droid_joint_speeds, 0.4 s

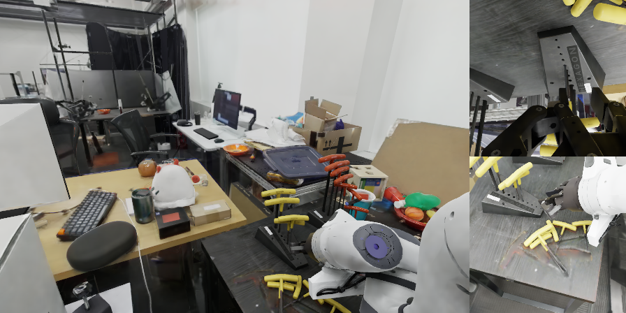R joints 78 75 -39 -132 35 197 63, 528 88 122, 60 -42 -68, 57 82 0, 31. Camera 251 595 618, 71 -60 -36, -64 -77 1

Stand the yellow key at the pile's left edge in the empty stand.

done
